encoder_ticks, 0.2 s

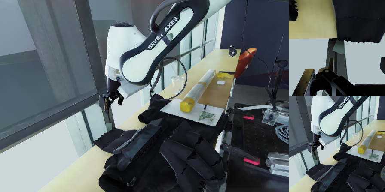R joints 26 50 -11 -82 0 152 20, 780 223 151, 36 -1 -93, 0 100 -1, 80. Camera 341 578 444, 54 -73 -41, -82 -56 -9
2339,2617,1926,1115,2051,3776,2271,80

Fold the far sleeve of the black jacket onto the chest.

2323,2694,1941,1196,2062,3765,2267,76
